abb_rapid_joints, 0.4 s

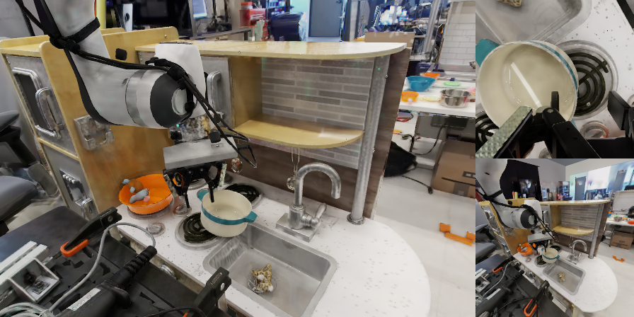R joints 9 42 2 -122 -6 163 -40, 537 111 106, 0 0 -100, -82 57 0, 53. Camera 182 -316 502, 67 57 -47, 62 -78 -6
MoveAbsJ [9.1,41.6,1.8,-121.5,-5.9,162.9,-39.8], vmax, fine, tool0;
g_MoveTo 53.2;

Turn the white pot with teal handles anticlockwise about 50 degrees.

MoveAbsJ [9.6,47.3,1.2,-117.7,-6.1,164.9,-39.4], vmax, fine, tool0;
g_MoveTo 53.4;
